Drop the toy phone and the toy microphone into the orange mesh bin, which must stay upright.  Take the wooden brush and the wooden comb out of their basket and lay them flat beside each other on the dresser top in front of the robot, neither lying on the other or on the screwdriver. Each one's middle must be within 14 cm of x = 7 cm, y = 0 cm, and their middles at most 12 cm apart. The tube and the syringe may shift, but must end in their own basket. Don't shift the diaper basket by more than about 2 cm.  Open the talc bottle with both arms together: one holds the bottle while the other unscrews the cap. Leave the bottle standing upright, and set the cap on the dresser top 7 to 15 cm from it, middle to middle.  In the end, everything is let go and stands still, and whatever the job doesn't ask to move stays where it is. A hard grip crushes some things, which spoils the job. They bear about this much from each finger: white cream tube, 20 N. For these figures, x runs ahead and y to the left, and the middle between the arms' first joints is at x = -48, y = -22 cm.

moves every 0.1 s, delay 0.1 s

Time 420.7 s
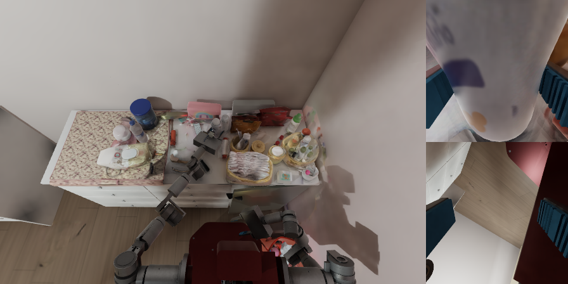C562 R523788279431572492550538422074e602781255 L502771418548526584587500451064e435748297

L497466495499501500490
L490464482495506504490e441463521
L483464471491510508490
L477468466489511510490
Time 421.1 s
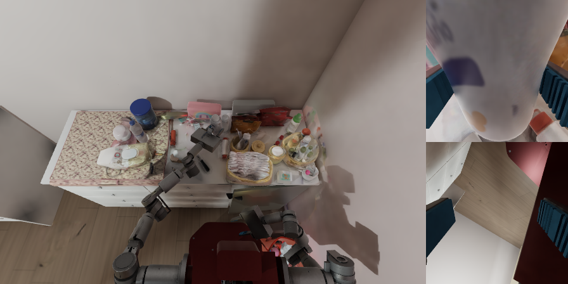C562 R523788279431572492550538422074e602781255 L500757413552532579584500445064e420738302

L478464465489511509490e458443503
L479463464488511508490
L480463463487511508490
L488478481493506504490e493480498
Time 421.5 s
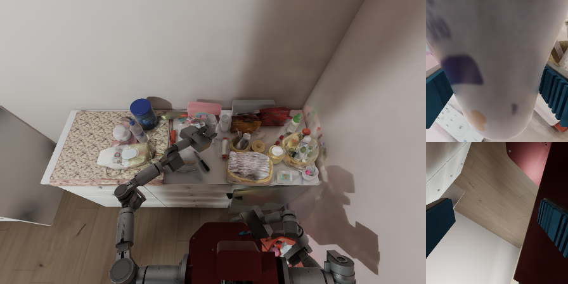C562 R523788279431572492550538422074e602781255 L491742397558553562572501431064e402714305

L498492495e500503500
hold
hold
hold
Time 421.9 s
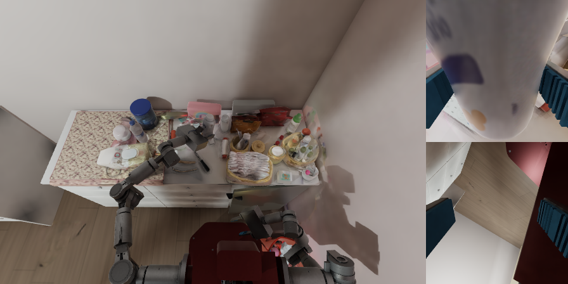C562 R523788279431572492550538422074e602781255 L489739394559556558570499429064e400710304

hold
L501505495499502501490e500502500
L504516481497506505490e498506500
L507528463495511508490e496512499
L507538445493517511490e494517497
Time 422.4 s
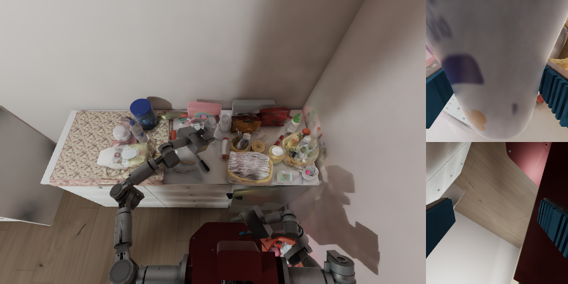C562 R523788279431572492550538422074e602781255 L490742388560560552565501424064e400712304

L504542430491522513490e493520496
L500541419491526513490e492523495
L493538412493529513490e491525494
L485532411494531513490e491524492
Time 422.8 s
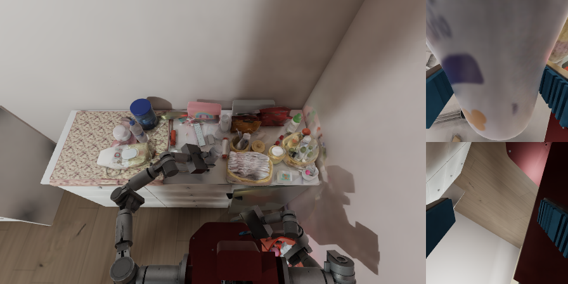C562 R523788279431572492550538422074e602781255 L491760356560577522533502406064e397720303

L479527415496532512490e492522492
L475520426497530510490e492520492
L474515440498525508490e494517493
L477511456499519505490e494513494
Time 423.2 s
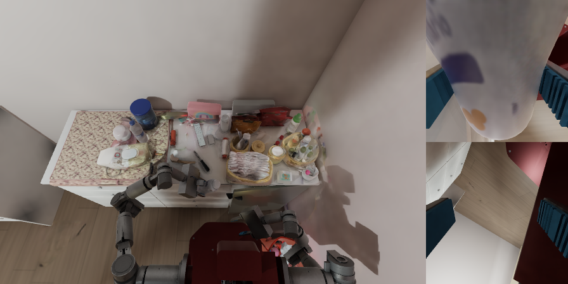C562 R523788279431572492550538422074e602781255 L482770322549587492486499401064e393729300

L486505475499511503490e497507496
L495502491500504501490e500503499
hold
hold
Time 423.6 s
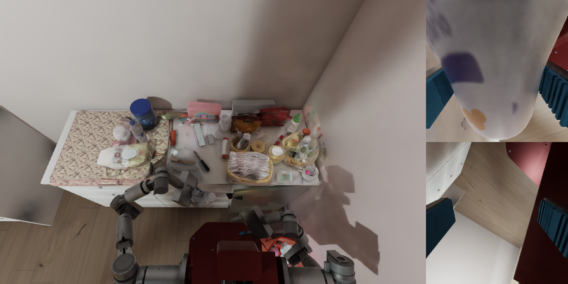C562 R523788279431572492550538422074e602781255 L477772312545588485472498404064e392732298

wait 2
R500500500484517498500
R500500500468534496500
R499500500465537496500
R499500499465536496500
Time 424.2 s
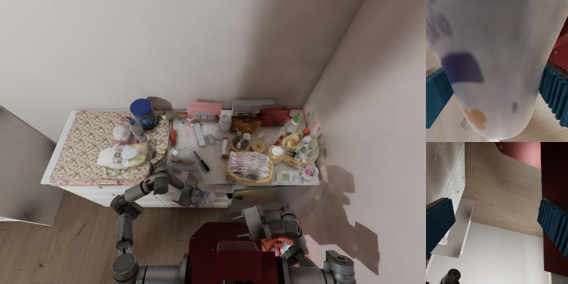C562 R523788279431572492521509403074e597782253 L477772312545588485472498404064e392733298

R499500499464537496500e489500496
R500500500465537495500e494500498
R501500500465537495500
R499499500465537496500
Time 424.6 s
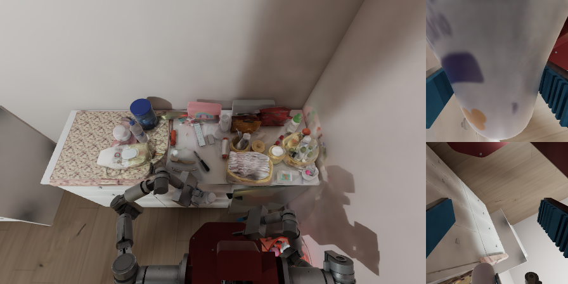C562 R523788279432572492464456418074e591782250 L477772312545588485472498404064e392733298

R499499500465537496500e489499495
R499500499464537496500e494499497
R500501500465537495500
R500500500465537495500
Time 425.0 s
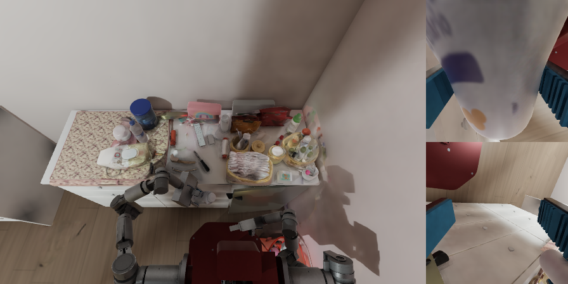C562 R523788279431572492429431485074e584782247 L477772312545588485472498404064e392733298

R499499499465537496500e486497494
R499499500465538496500e495499497
R500500500465537496500
R500500500465537496500
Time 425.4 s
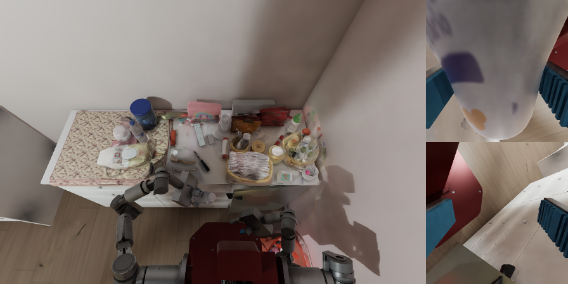C562 R523788280431572492440450562074e578780245 L477772312545588485472498404064e392733298

R500500500481520498500e504501502
R500500500497503500500e505501502
hold
hold
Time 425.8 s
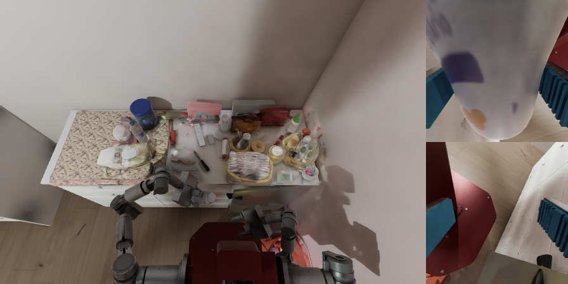C562 R523788280431572492458469585074e578780245 L477772312545588485472498404064e392733298

hold
R497497503e500499505
R491488513502502500500e501496517
R484476525505504501500e503491531
R478465532506504502500e504485543
